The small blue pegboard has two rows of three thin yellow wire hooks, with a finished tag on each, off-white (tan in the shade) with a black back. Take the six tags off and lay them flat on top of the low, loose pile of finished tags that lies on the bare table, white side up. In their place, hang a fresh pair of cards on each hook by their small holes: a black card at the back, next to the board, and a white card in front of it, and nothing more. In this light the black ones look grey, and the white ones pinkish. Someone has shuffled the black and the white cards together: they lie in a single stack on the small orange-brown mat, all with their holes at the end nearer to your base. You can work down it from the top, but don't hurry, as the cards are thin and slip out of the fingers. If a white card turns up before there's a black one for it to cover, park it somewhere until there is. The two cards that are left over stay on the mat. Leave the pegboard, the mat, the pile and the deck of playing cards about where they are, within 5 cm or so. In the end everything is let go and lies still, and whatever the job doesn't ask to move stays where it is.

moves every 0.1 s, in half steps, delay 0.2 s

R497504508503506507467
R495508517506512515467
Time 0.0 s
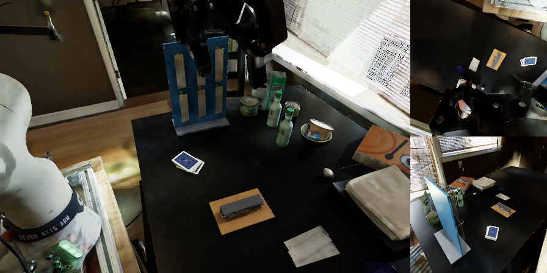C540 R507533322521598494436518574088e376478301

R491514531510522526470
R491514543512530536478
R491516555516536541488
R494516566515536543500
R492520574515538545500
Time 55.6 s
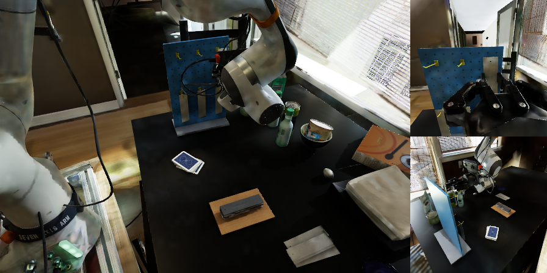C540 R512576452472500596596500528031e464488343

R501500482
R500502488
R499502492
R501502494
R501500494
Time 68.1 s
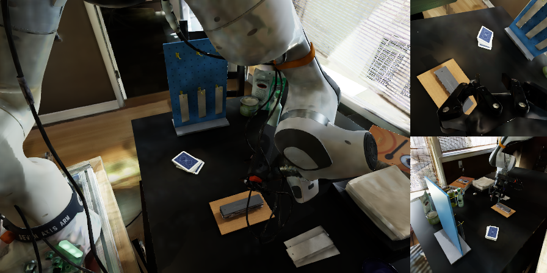C540 R524630371449569551536463586055e475496333

R428464572511524534500
R428464572511526534500
R428464572509526534500
R428464572509524534500
R428462572509524534500
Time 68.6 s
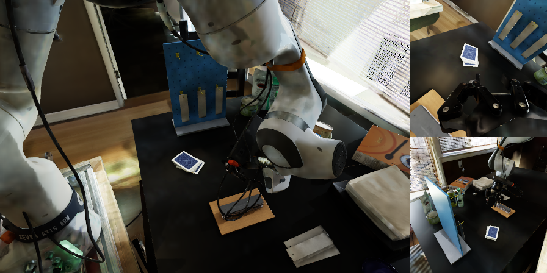C540 R513627387446555564553464576055e475495334

R430462570511522534500
R432462570511522534500
R432464572510522536500
R436466569510522536500
R436468571510522536500
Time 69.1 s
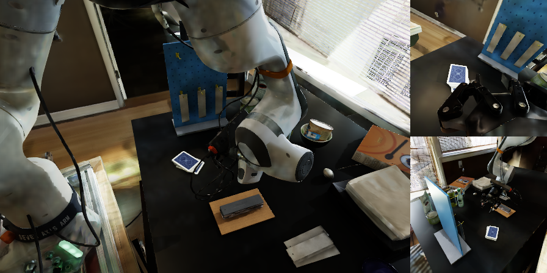C540 R502624402448541575569468565055e475495336

R438470571510522536500
R441472568510522536500
R442474570512522538500
R444474572514522539500
R449476565512520536500
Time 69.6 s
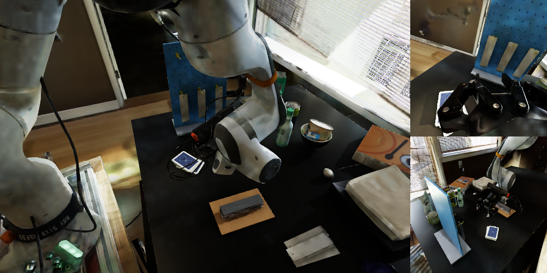C540 R492621417454526585582475552055e475496338

R451476567514520539500
R452476571516522539500
R460476559515518535500
R462478561513516532500
R467478557512514528500
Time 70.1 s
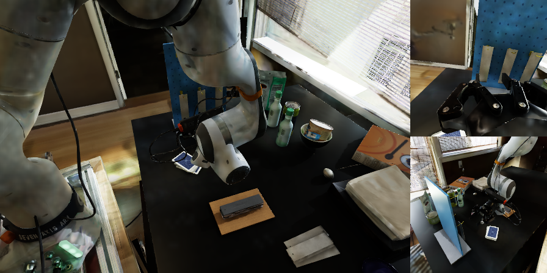C540 R483620430464511593592488538055e477500340

R471478552510510524500
R474478549509506518500
R479480543506502511500
R482480540505500509500
R484482536505498507500
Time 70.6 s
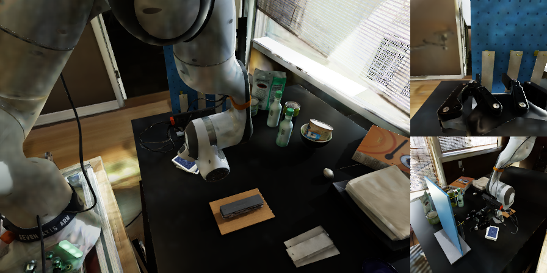C540 R478619440471503596596498529055e479503342

R489486533503498505500
R491488529
R492490527
R489492529
R489492529
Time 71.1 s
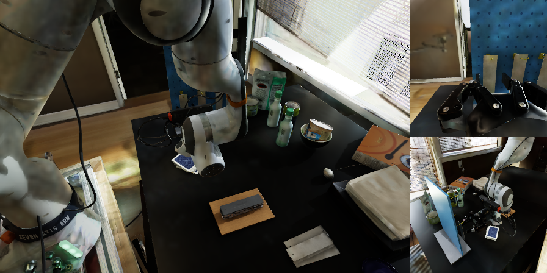C540 R476618445472501596596499528055e479504344

R490492525
R493494519
R496494514
R496494512
R496492510
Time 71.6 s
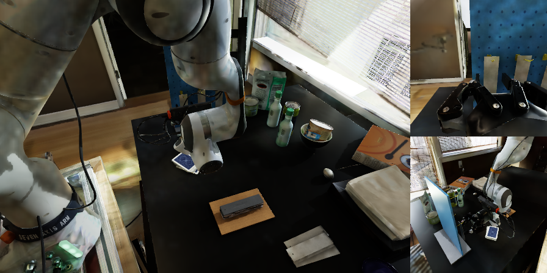C540 R475618447472501596596499528055e479504346

R496492510
R496492510
R499494506
R502496502
hold
hold
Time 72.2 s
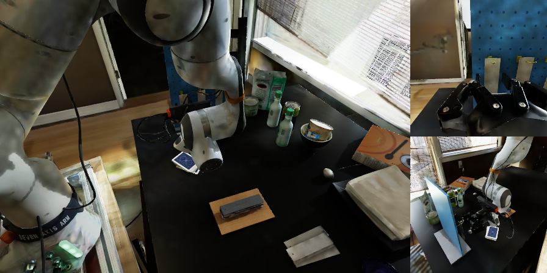C540 R475617449471500596596498529055e479505346

hold
hold
hold
hold
hold
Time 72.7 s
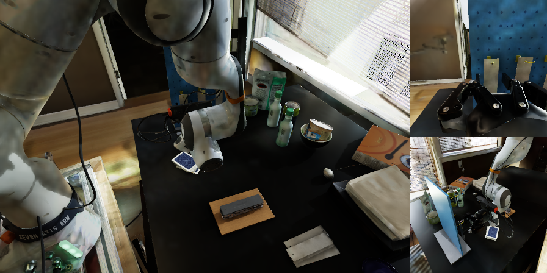C540 R475617449471500596596500529055e479505346

R496500499
R496500499
R497500493
R500500486
R500500486
R500500488
R497498491
R495498493
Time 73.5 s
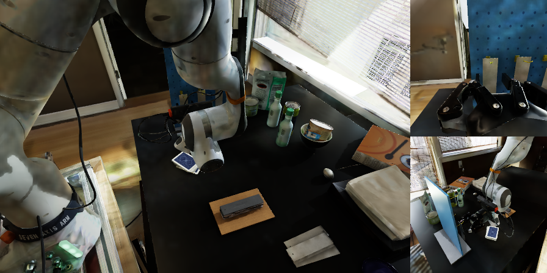C540 R476617448471500596596500529055e479505345

R495498493500498500470
R497498495500498500470
R499498496500500500473
R501498496500500500483
R501496496500500500492
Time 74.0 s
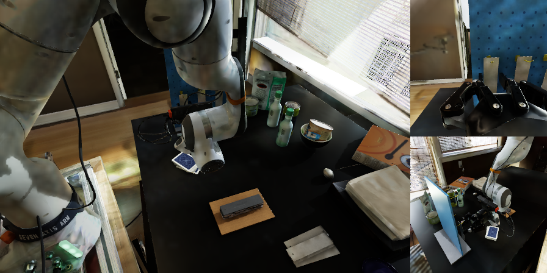C540 R475617447471500596596500529039e479505345

R500496498500500500495
R500496498500500500495
R500496498500500500495
hold
hold
hold
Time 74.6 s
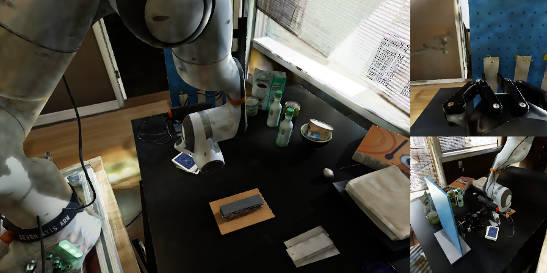C540 R476617447471500596596500529031e479505345

hold
R498494500
R498494498
R499494494
R500494490
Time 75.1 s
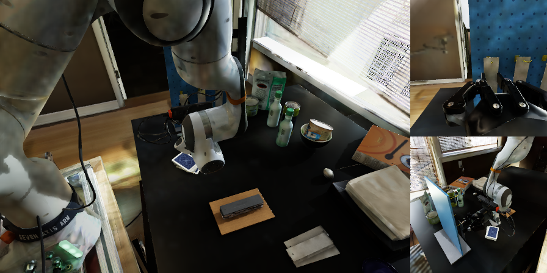C540 R476617447471500596596500529031e479504345

R503492484
R503488480
R506484477
R506482475
R505482481
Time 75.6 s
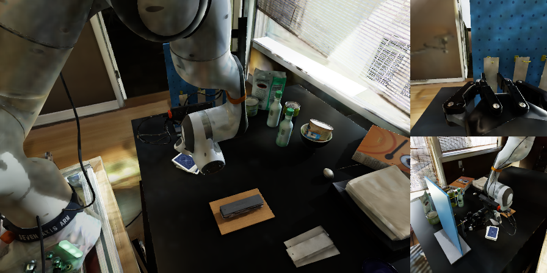C540 R476616445470501596596500530031e478503344

R503482482
R501484484
R501484484
R503490482
R505494481
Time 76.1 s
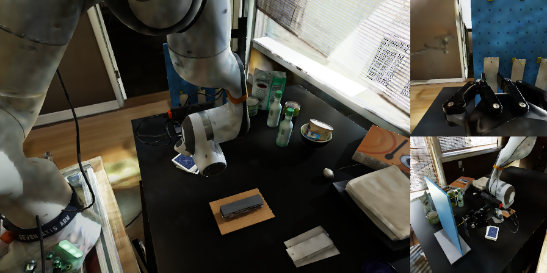C540 R476614441470500596596500530031e477500342

R505496483
R504498488
R503498492
R503498496
hold
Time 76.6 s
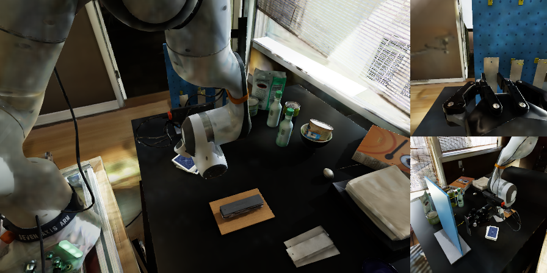C540 R477613439470501596596500530031e476499341

hold
R506498487502500500469
R510500473
R519502456497496493490
R529504446494490487490
R539504435490482476490
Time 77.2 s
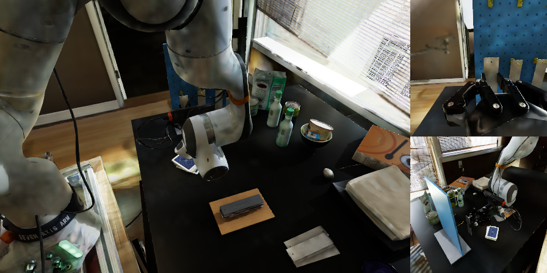C540 R477613436470500595595500530031e476499340

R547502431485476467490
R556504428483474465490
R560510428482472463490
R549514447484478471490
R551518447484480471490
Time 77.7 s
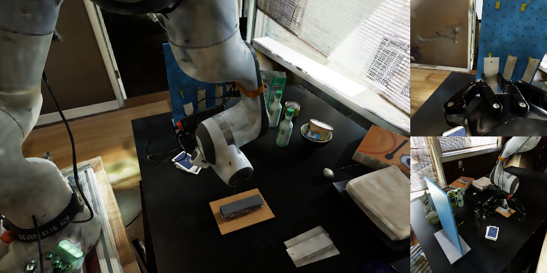C540 R484614422459512590590488543031e474495336

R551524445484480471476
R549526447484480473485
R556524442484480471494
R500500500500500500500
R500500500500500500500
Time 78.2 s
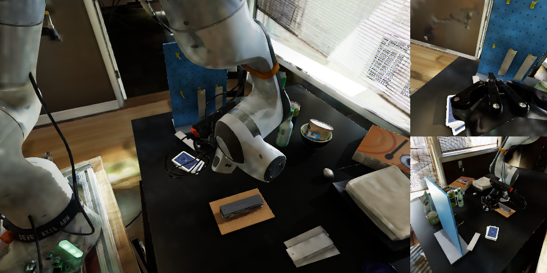C540 R492615409450527582580477556000e471491334

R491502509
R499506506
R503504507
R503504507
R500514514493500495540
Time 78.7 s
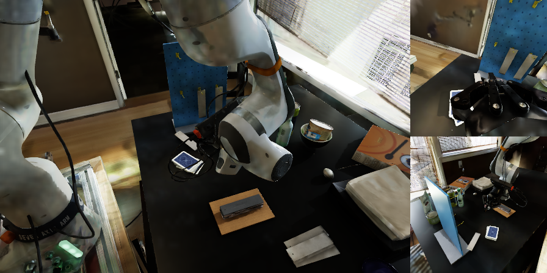C540 R492614407449529581578478558000e470490334

R495524521483498491540
R488540535470498485540
R483552546459496479540
R475560555451494476532
R471564558449494476524
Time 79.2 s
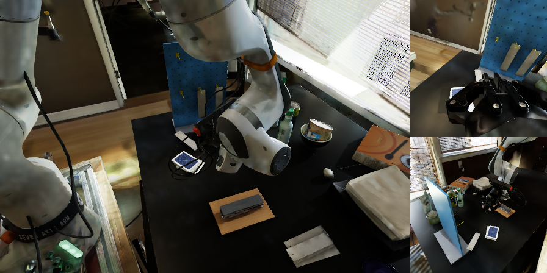C540 R492618409449537578577480560024e469489336

R469570558449494476515
R469576554449496476507
R470582550449496476500
R472584548449494476500
R473584544456494481500
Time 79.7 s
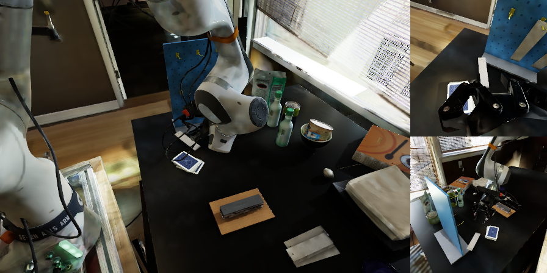C540 R487629420454566560573490567052e461487347

R477582541466496484500
R489574533478498488500
R498570526487498494500
R501564520492498497500
R503560519
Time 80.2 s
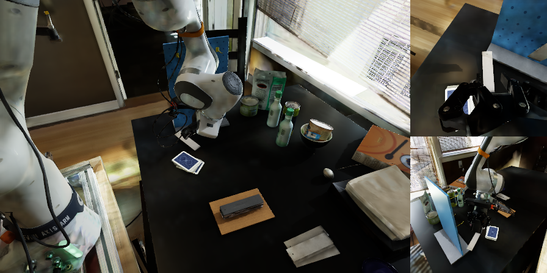C540 R481640426461582541571499571052e457489358

R503554519
R501546518
R499540520
R497538522
R497540522
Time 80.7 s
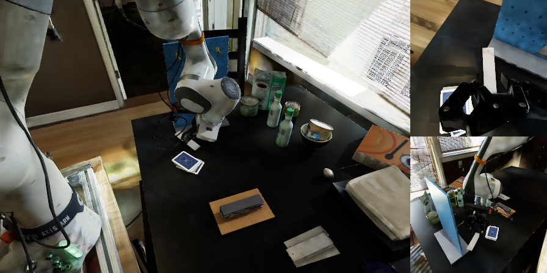C540 R480646427461583539571501571052e459493361

R497536522
R497536520
R497534520
R497532518
R499528518
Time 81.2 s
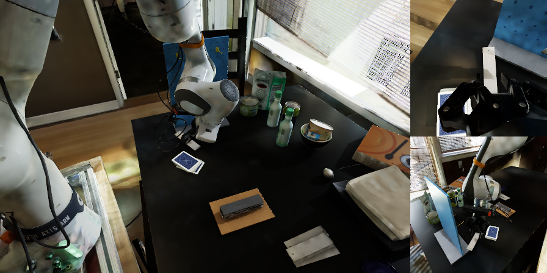C540 R480649428460584538571501571052e460494363

R499526518
R499524518
R499522516
R499522516
R500520514
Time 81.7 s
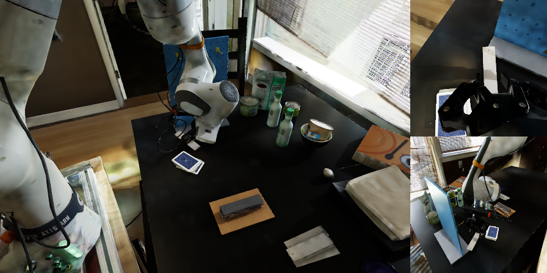C540 R480650428461584538570501571052e461496363

R500516510
R501508506
hold
hold
R500494498
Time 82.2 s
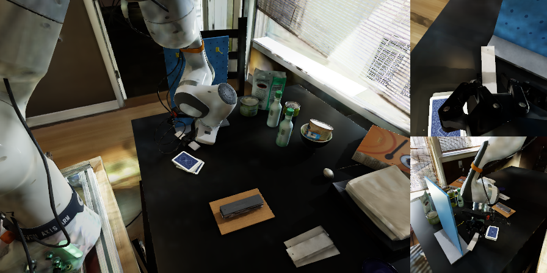C540 R479653430461584538570500571052e462498365

R500496498
R499496496
R499496496
R499496496
R499496496
R499496496
R499496496
R499496496
R499496496
R499496496
R498496498
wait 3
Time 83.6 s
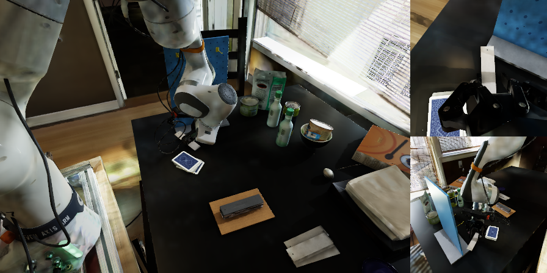C540 R480652430461584538570500571052e462498365

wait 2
R498500498e500500500
R495496495e498496498
R495496495e496494497
R495496495e496496497
R496496497
hold
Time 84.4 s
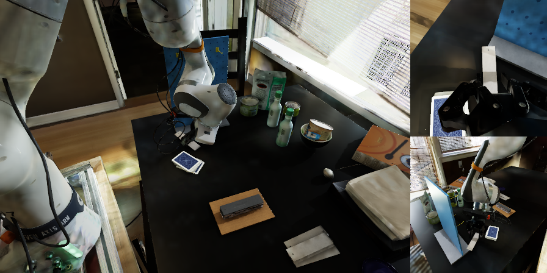C540 R479652430461584538570500571052e461497364

hold
hold
hold
R500500502500498502474
R500500502500498502474
R500500502500498502476
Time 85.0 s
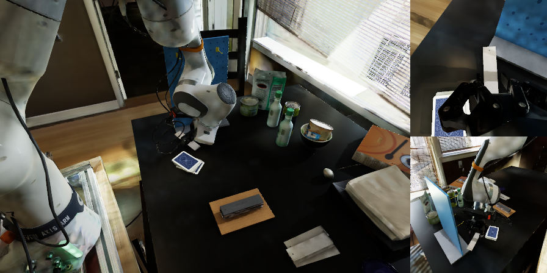C540 R479652429461584538570500571051e461497364

R500500502500498502486
R500500502500498502495
R500500502500498500495
R502500500500498500495
hold
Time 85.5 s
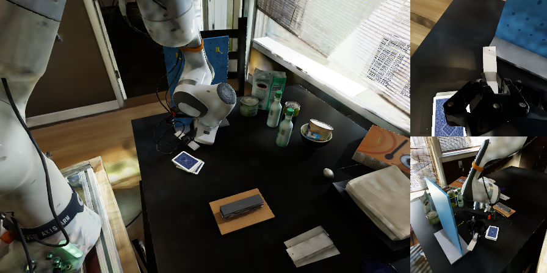C540 R478651429461584538570500571030e461497364

hold
hold
hold
hold
hold
hold
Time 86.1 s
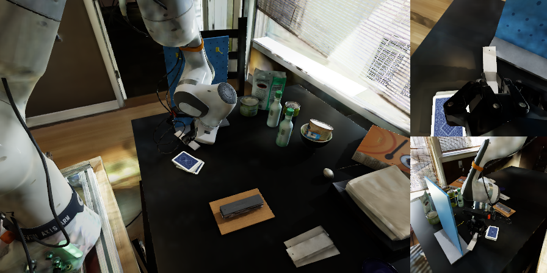C540 R479651429461584538569500572030e461497364

hold
R500496500498502500469
R500490498
R501476494
R502462490
R505442456498496500490
R506426424498490500490
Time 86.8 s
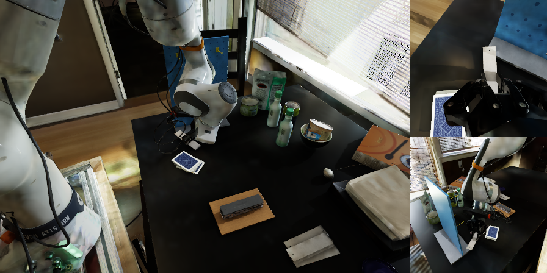C540 R479650430461584538569499572030e461496363

R515428403496484499490
R522434398496482499490
R526442403498482498490
R531456408498480498490
R534466412500478498490
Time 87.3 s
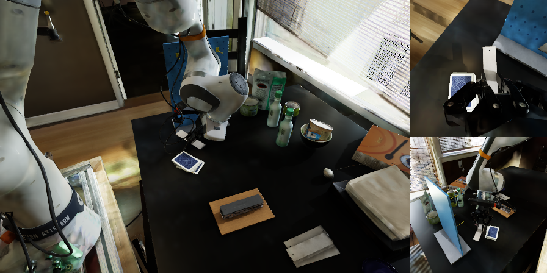C540 R484640417458584534562500578030e457488357

R540472415500478498490
R528480438502484498490
R535484443502484498490
R542484442503480496490
R553484435503478496490
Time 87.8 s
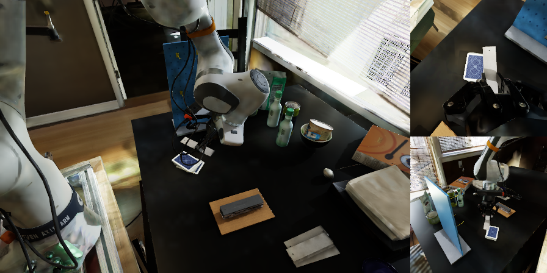C540 R492635401455585527552500585030e457484350

R544488452503484496490
R548490451502484498490
R553492448502480498490
R560494441502478498490
R552500456502482498490
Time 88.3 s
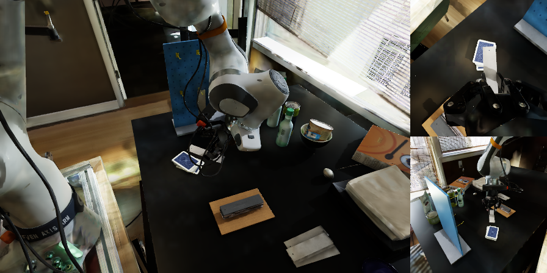C540 R500632390454586522542500591030e458484347

R556506454502482498490
R558512453502480498490
R566512444502478498490
R555514458502482498490
R560514455502482498490
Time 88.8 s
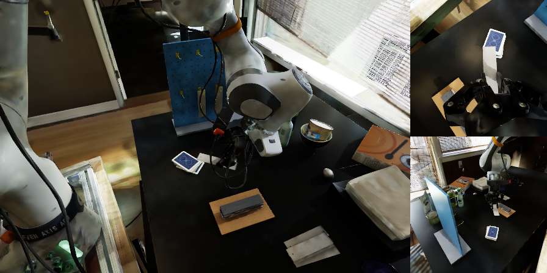C540 R509630379453587516531499595030e461485345

R562514453502480498490
R571514446502476498490
R559514459502482500490
R561518457502482500490
R564520453502480498490
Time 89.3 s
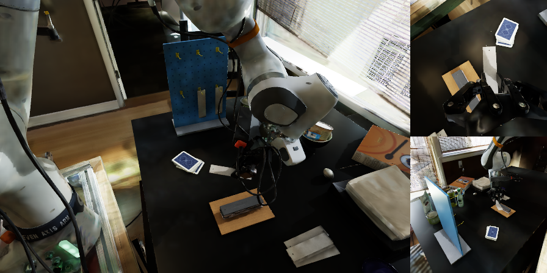C540 R519630368452587511520499598030e466489343

R573520447502476498490
R559518461502480498490
R561520459502480500490
R566522456502480500490
R575524449502476498490
